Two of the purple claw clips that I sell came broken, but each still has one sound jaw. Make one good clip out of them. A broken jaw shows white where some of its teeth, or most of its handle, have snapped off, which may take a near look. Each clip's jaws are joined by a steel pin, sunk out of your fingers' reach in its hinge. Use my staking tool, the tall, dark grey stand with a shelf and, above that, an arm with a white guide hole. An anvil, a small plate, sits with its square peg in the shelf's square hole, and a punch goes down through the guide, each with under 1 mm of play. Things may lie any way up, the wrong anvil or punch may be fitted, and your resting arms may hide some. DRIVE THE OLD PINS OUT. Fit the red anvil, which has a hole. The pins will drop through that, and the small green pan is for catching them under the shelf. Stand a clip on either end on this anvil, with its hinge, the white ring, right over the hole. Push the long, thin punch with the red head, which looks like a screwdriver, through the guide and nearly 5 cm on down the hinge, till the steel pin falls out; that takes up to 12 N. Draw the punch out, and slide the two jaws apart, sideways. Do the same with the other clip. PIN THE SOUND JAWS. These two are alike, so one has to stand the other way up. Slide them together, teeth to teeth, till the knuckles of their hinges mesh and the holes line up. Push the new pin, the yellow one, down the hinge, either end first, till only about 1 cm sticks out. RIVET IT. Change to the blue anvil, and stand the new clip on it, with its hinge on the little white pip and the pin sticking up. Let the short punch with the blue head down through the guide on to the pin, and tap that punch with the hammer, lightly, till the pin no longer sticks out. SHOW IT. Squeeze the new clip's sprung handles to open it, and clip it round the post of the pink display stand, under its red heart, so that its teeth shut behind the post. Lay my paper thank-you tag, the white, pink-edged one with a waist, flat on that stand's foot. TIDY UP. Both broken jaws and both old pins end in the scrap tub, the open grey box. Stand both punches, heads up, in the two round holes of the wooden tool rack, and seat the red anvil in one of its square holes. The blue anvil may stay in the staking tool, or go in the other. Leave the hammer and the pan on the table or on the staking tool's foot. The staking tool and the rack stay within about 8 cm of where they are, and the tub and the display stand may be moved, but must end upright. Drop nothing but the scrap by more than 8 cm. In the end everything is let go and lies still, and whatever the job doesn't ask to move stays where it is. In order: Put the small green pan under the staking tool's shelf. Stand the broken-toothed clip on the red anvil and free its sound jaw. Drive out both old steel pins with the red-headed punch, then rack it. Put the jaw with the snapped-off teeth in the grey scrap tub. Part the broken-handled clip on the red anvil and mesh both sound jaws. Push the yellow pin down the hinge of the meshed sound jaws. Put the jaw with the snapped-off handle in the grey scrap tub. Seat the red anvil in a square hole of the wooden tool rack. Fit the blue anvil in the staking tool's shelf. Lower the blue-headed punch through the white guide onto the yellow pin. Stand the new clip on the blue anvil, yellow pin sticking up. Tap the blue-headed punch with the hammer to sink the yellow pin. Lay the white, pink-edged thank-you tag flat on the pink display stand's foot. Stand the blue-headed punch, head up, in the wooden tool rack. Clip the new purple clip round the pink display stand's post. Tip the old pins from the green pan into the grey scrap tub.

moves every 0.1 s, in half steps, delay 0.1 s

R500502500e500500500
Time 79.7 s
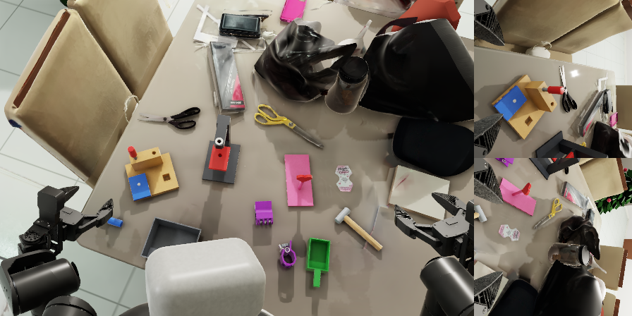C565 R605724330476558578596500529092e592736233 L411757347527558577594503466092e410749228

R502506502499500496500e502498498
R505514505496498491500e503496493
R504522509494496485500e506494490
R507530511494496481500e505494485
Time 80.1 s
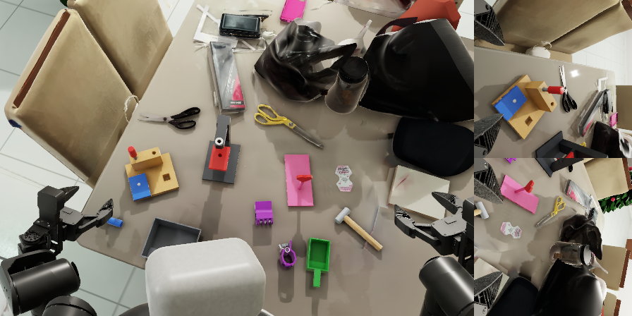C565 R606726332479560577595494530092e593735232 L411757347527558577594503466092e410749228

R505536511491496479500e506492482
R504540516493494477500e508490480
R501542520494490473500e509488477
R499546521493488471500e509486475
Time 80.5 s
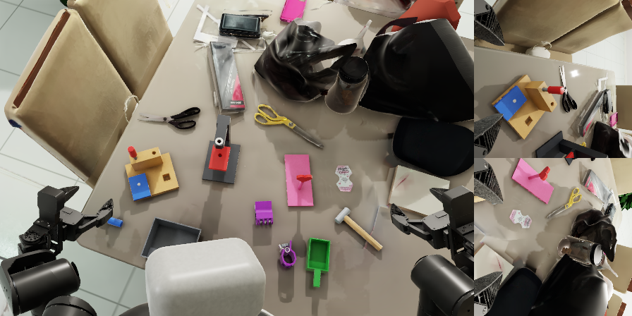C565 R608732335487566574592481534092e594734228 L411757347527558577594503466092e410749228

R491548525495488470500e511484475
R483552526496486472500e510482473
R471552527498482472500e512480473
R462554529502480473500e512478471
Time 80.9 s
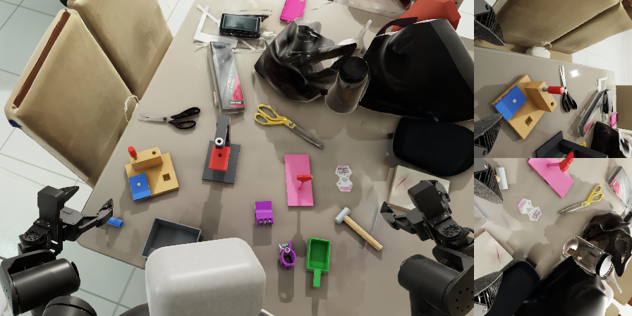C565 R606741341495569573582461542092e596731223 L411757347527558577594503466092e410749228

R447556529505478476500e511478469
R434556525506476482500e512476471
R421556520509474486500e512474471
R412558512510476490500e512472471
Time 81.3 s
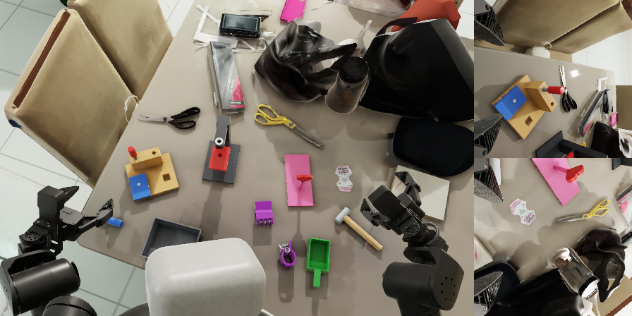C565 R595749349495564577567445550092e599726218 L411757347527558577594503466092e410749228

R400558500512476497500e512470473
R389554491513478503500e512468473
R388552478512482508500e513468475
R382542468513482513500e513466476
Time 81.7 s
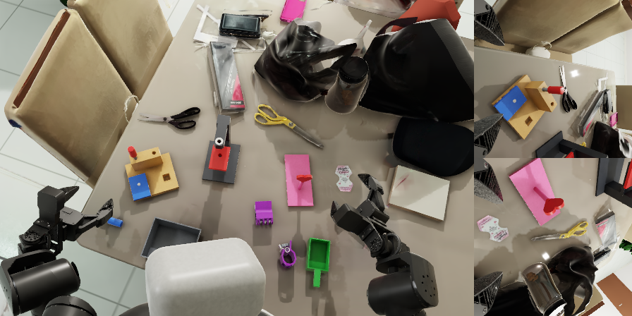C565 R571759350482553583557437553092e602719212 L411757347527558577594503466092e410749228

R385534455515486521500e511466477
R395528444512492526500e512464479
R408526437507498529500e512466483
R419516434505502532500e511466487
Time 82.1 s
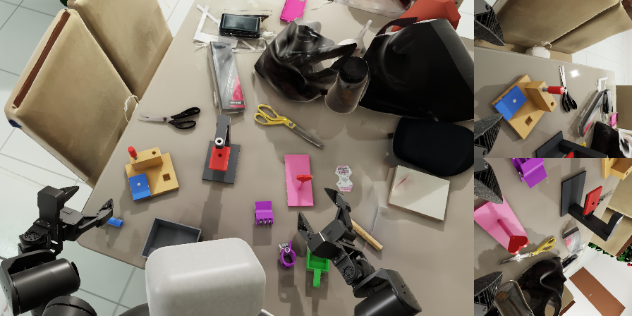C565 R552762342470539587563440549092e604713208 L411757347527558577594503466092e410749228

R433510429504506534500e511466487
R451506427502512534500e512466489
R471510427497518533500e510468491
R485512427493522532500e511468493
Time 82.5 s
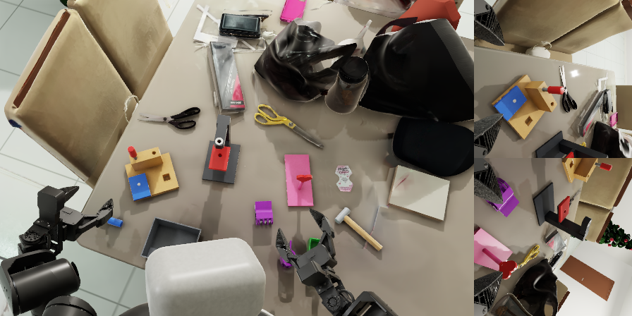C565 R540761329468526591580456540092e606706206 L411757347527558577594503466092e410749228

R500514430491524533500e509470496
R511514430489528531500e509472496
R525522431485530526500e508472498
R529522430485530524500e508474498
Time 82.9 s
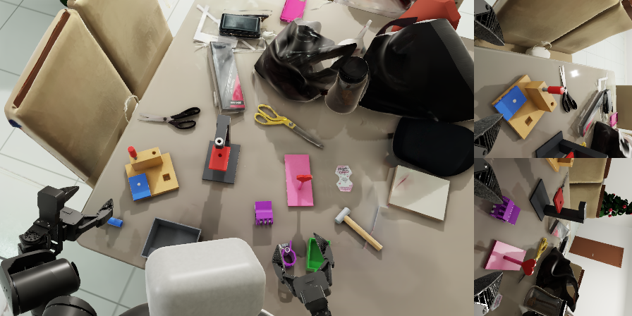C565 R543762314484525595596480521092e608700205 L411757347527558577594503466092e410749228

R533524431484530520500e508476500
R536530432481528517500e506478501
R537528436481526515500e506480501
R535526439482526512500e505482503
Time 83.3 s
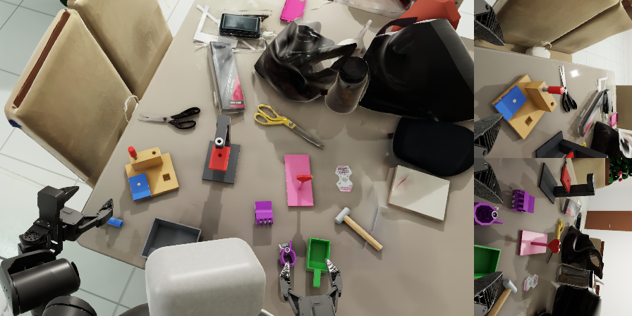C565 R551766302501535594600494501092e610695205 L411757347527558577594503466092e410749228

R530522444484524510500e505488503
R526520451488518509500e504490501
R520516461489514507500e502490502
R517516467490510502500e502494502
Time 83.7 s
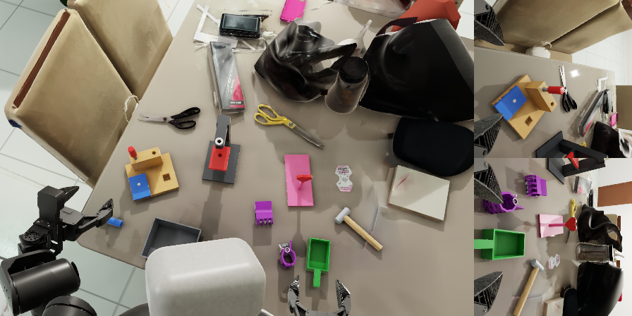C565 R557770292513543589599500486092e610693206 L411757347527558577594503466092e410749228

R508506482495506503500e502496502
R502504491e500500500
hold
hold
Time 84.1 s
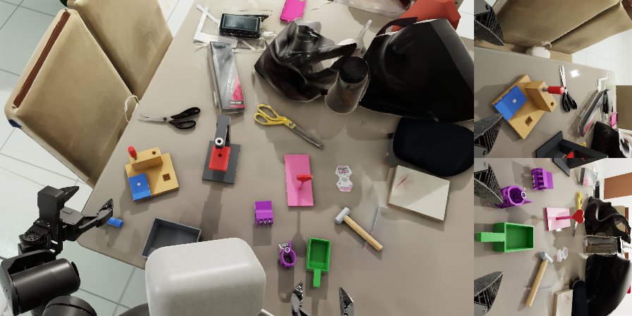C565 R558771290514545588599501483092e611692206 L411757347527558577594503466092e410749228

hold
hold
R500512502500500500460
R501524504500500500460
R503530503500500498460
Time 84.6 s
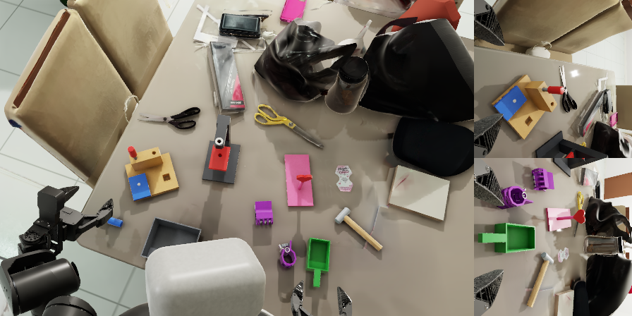C565 R558772290514546588599501483080e610693205 L411757347527558577594503466092e410749228

R501530504500500498469
R501522504500500500484
R502520508500500500490
R503524512500500500495
